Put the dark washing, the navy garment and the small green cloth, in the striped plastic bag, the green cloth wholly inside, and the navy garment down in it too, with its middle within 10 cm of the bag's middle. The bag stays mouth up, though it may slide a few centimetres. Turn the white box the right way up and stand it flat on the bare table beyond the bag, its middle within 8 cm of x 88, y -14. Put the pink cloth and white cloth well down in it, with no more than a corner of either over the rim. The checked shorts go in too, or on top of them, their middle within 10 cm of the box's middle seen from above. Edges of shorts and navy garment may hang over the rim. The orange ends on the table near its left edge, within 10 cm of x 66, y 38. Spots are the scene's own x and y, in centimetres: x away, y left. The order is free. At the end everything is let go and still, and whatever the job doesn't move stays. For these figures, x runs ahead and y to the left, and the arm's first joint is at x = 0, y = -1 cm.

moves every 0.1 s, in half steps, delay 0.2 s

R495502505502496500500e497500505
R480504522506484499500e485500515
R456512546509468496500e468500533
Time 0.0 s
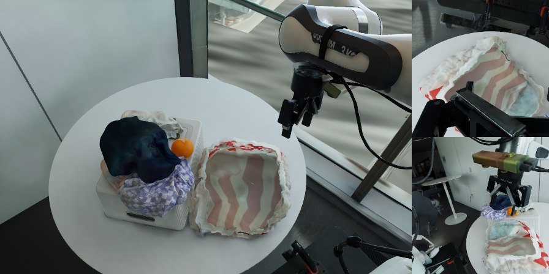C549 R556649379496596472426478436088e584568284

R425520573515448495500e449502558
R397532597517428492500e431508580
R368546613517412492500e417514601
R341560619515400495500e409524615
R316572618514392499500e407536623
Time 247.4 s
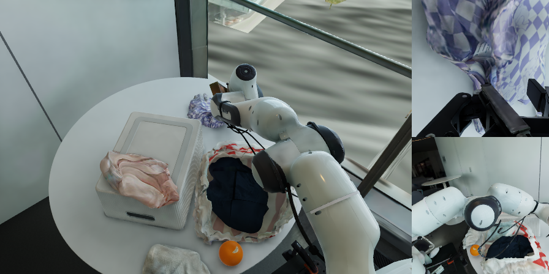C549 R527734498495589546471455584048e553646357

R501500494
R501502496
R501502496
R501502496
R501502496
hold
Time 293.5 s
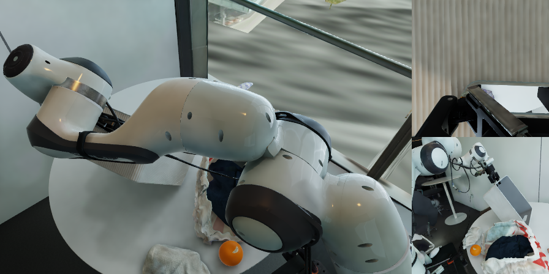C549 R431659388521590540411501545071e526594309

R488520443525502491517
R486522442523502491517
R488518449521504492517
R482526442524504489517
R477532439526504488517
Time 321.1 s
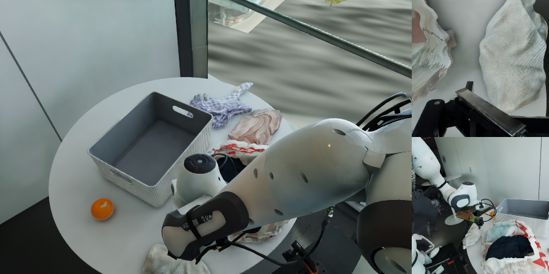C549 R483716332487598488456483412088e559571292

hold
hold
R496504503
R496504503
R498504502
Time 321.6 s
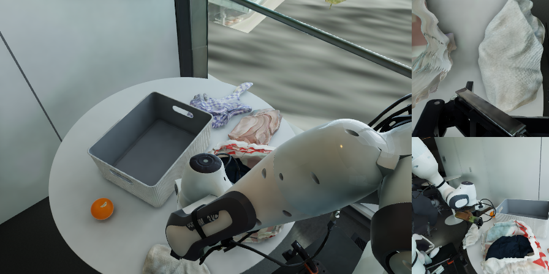C549 R484715331486598488457483411088e561570291

R498504502
R498504502
R498504502
R498504502
R498504502
R498504502
R496504503
R496502503
R496500503
R496500503
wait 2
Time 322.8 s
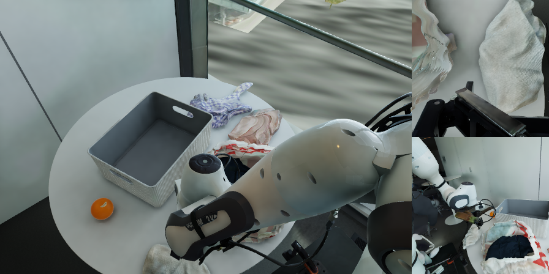C549 R484716332486598488457483411088e561570291

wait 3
R493526495500498500500
R486554493
R479582488500496498500
R474598485502494498500
R473588487502494498500
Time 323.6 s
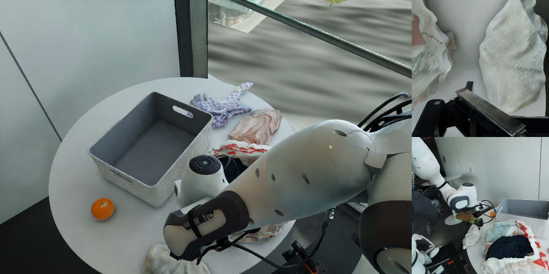C549 R484719332485598488457483412088e558571293

R476580491
R480568494
R483556497
R487538499
R490530500
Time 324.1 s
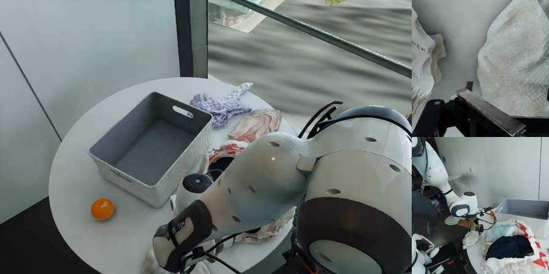C549 R481734329487598488458483411088e543578298

R492524502
R494522501
R494522499
R494522499
R496522499
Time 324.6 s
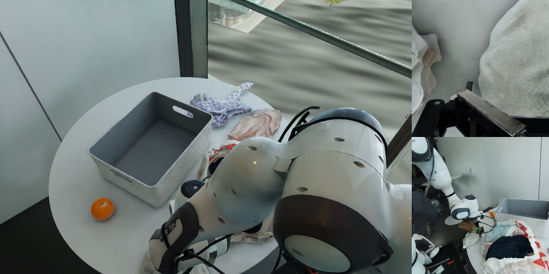C549 R480739329487598488458483411088e539581301

R497526496
R499522496
R499520496500498500460
R499516496500498500460
R502514498500498500460
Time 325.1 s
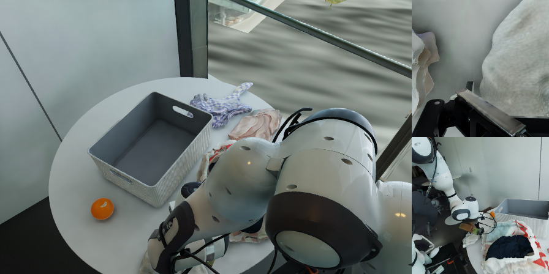C549 R479741329486598488458483411087e537582302

R504514501502498498460
R509514502502498498460
R511516502502498498460
R509512502502498498460
R506510501502498498460
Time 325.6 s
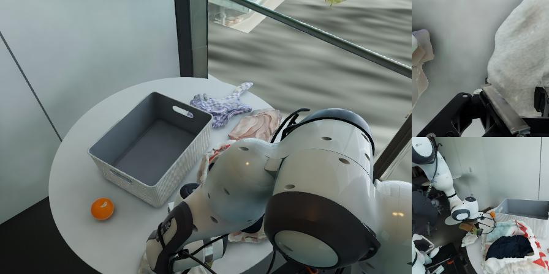C549 R478742329486598488459483411045e537583302

R500500500500500500460
R500500500500500500460
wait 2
R488494513
R475488528
R463482540
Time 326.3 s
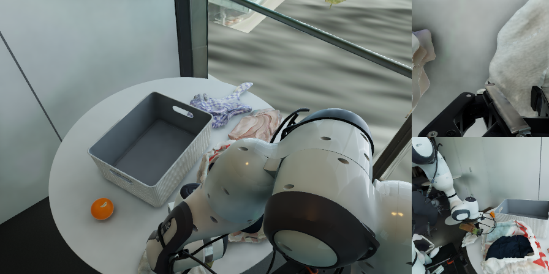C549 R478742329486598488459483411041e536583303

R458476545
R454470544
R451466541
R451456539
R453450538
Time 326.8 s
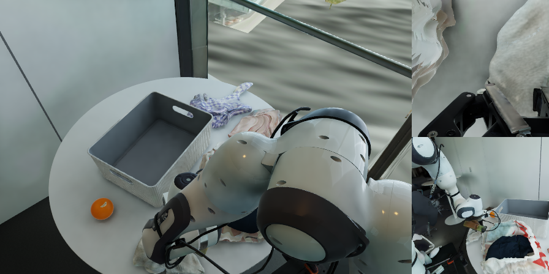C549 R473740337485598489459483410041e536584304

R459434537
R463422536
R468408533
R472396530
R477390527
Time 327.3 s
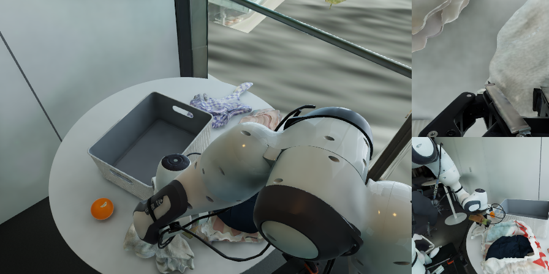C549 R465733347485598489459483410041e536584305

R479386525
R482390522
R484396520
R491422508
R500446498
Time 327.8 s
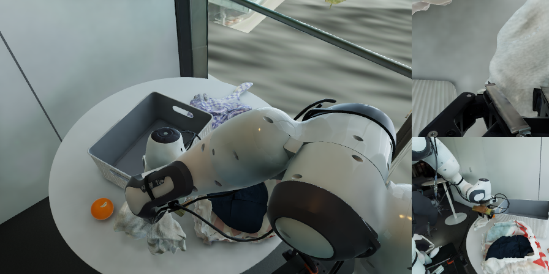C549 R459716356484598488460483410041e541581303

R504466489
R507476486
R505478487
R504482491
R505488495
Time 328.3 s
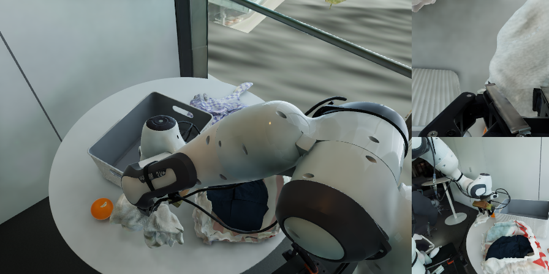C549 R459711356486598488459483410041e543579302

R506496499
R506502499
R504506499
R502504498
R500502500
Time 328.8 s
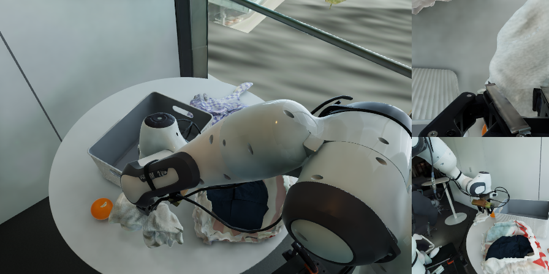C549 R459709355486598488458483411041e544578301

hold
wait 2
R498472500
R498444500
R498402500500502500490
R500368498498504500490
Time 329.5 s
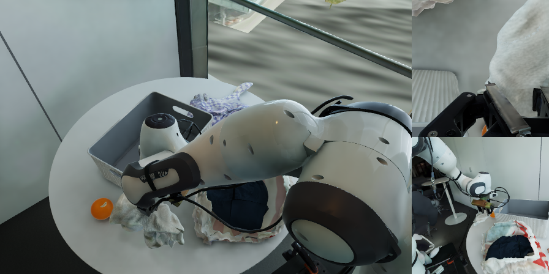C549 R459708356486598488459483410041e545578301

R501346504498510498490
R500338508498512498490
R500352531497524496490
R496370552497534495490
R495410575496544493490
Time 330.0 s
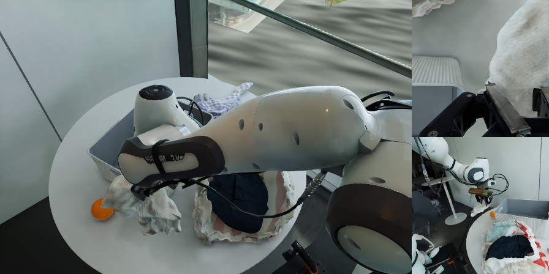C549 R459685356485598489455483412041e555573296

R490442588496550491490
R487474597496552489490
R484494601496552489490
R481508604495552487490
R479514606496552489490
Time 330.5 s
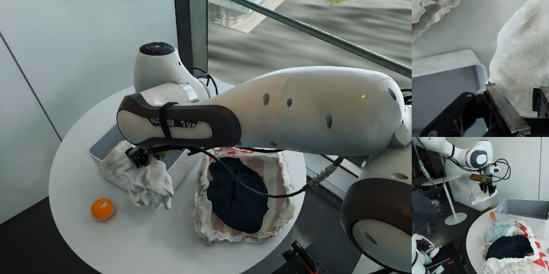C549 R460667368485598492432484428040e558572296

R478514609496552489490
R478512609496552491490
R475512607496552491490
R475510605496554493490
R475510605497554495490
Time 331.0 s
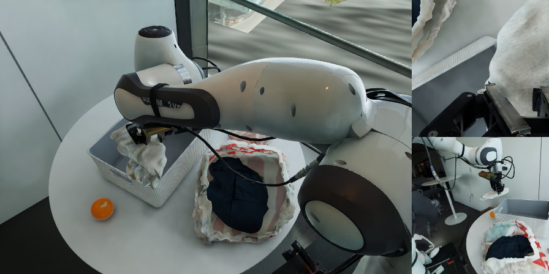C549 R460667386487599496412487455040e550576303

R472512604495554495490
R472512602495552497490
R470514602496552499490
R470516602496552499490
R470518602496554501490
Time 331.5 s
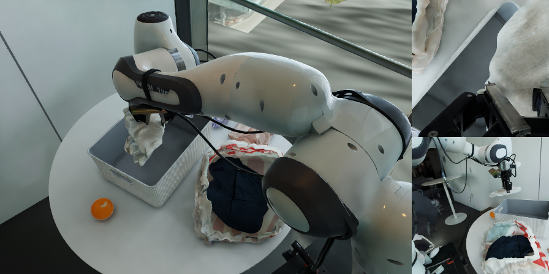C549 R460667403490599500401490487040e542583310

R470528600496554501490e450584574
R471536598496552501490
R472558590496550499490
R474576581496546501490
R472574563496536501490
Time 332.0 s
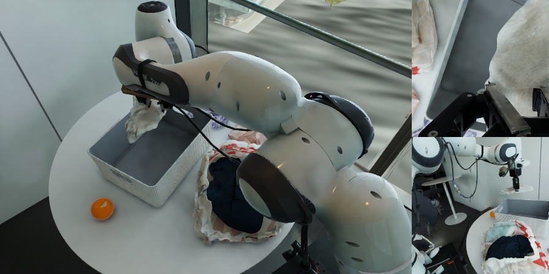C549 R459668420491599505403490521040e535592319

R475588546494526501490
R476594533496522501490
R479592527496516503490
R481600518496514503490
R484604513497510505490
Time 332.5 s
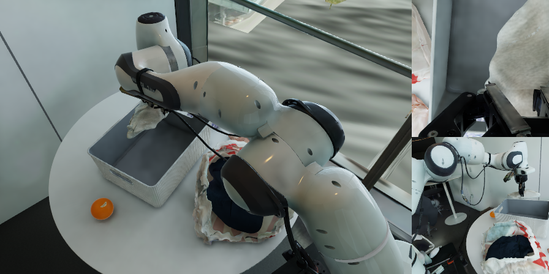C549 R459681429494600505409493541040e530602326

R488596509497508505490
R491602504496506503490
R494608499495506503490
R491600498495506505490
R491606496495506505490
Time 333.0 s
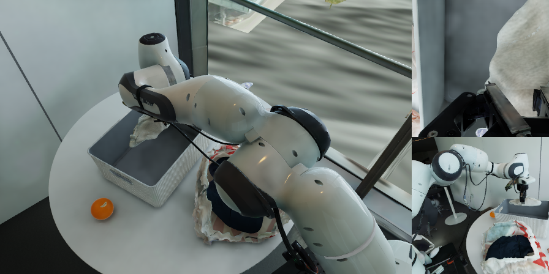C549 R459696431496600505411494546040e527608328

R491608494495508505490
R490600492495506505490
R490602492495506505490
R490596492495506505490
R491590494497506505490
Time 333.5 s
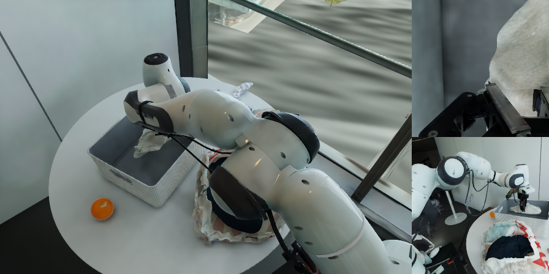C549 R460712431497600505413495548040e525613330

R489580494497506505490
R489570494495506505490
R489562494495504505490
R489554496495504507490
R487548497495504507490
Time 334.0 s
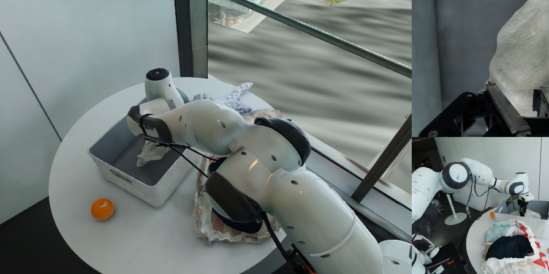C549 R461724430498600504414496551040e523618331

R487544497495504507490
R487542497495504507490
R487542499495504507490
R487542499497504507490
R487538499497502507531
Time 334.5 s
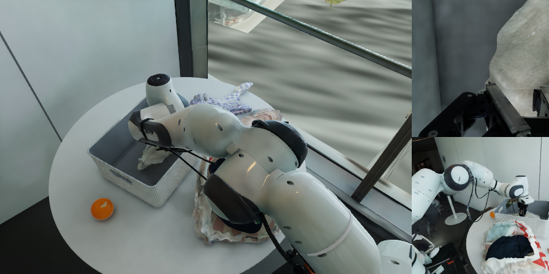C549 R461728430498600504414496552040e522620331

R485532499495502507531
R487528497495502507531
R487524497495502507523
R487524499495502507514
R487524499495502507505
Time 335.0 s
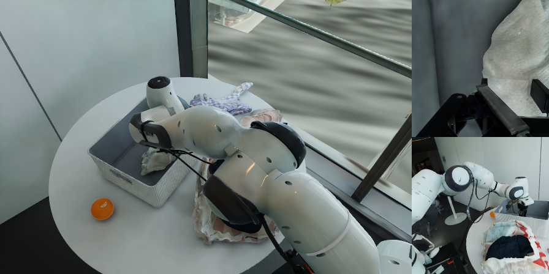C549 R461730430498600504415496552065e522621332

R490522500
R492516502
R493510504
R495502503
R496498501
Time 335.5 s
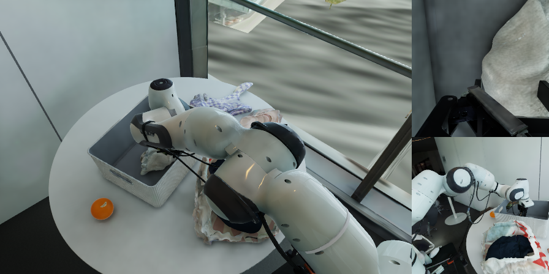C549 R460733429495600502416495554071e522622333

hold
hold
hold
hold
hold
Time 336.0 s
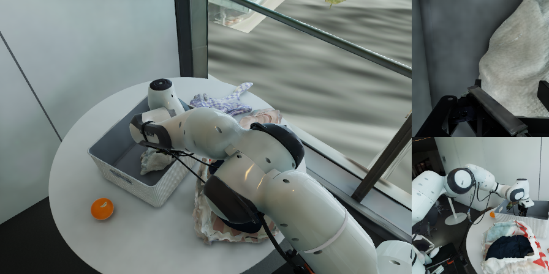C549 R459733430495600503415494553071e522623333

R504498497
R504498497
hold
R504498497
hold
R504498497
hold
R504500497
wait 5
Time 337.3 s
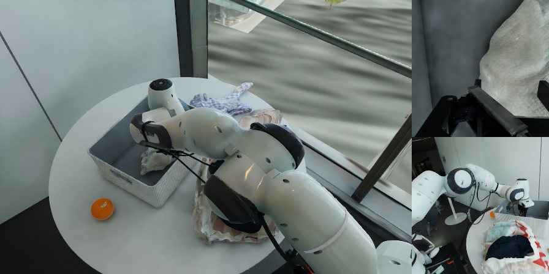C549 R459733430495600502415494553071e522623333

hold
hold
hold
hold
hold
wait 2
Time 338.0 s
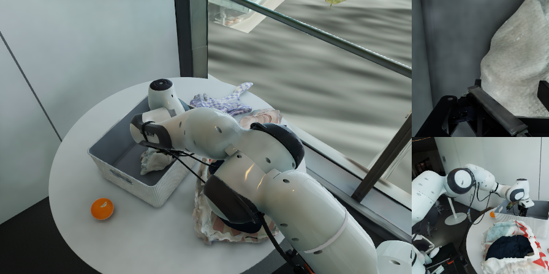C549 R460733429495600502415495553071e522623333

hold
R500470500
R500442500
R500400498
R499368496
R507350496
R516344499502500498500
R549362508506502499505
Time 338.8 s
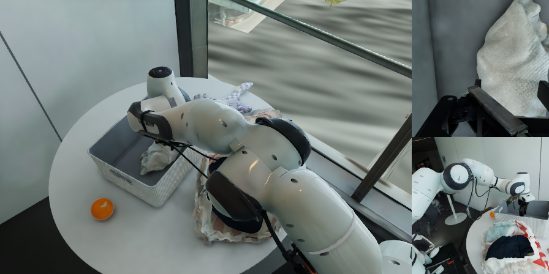C549 R459720430494600502415494553071e524617331

R577380517508504500505
R596426521509504502509
R604460521507502503506
R601484524509502504500
R570500520509502504500
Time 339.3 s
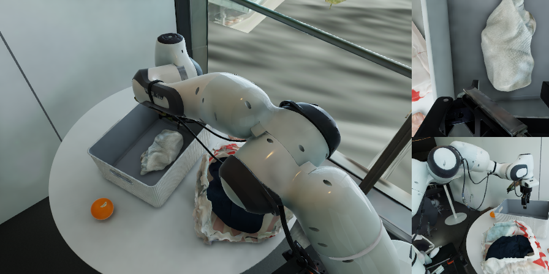C549 R470694434491600504417490555081e531602327

R566504521509502504500
R564504525509502506500
R576500531510502508500
R559498527508502509500
R563496528508502509507
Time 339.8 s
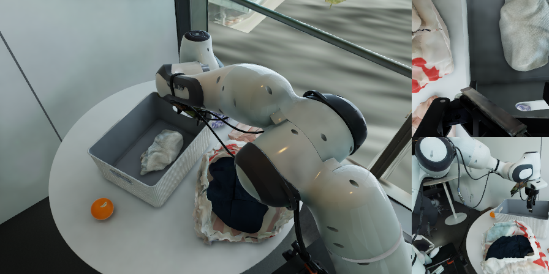C549 R484694437489599507418487555081e537596326

R566494531510504510507
R573496536512504510505
R557496529510502508500
R561496530510502508500
R564496532510502508500
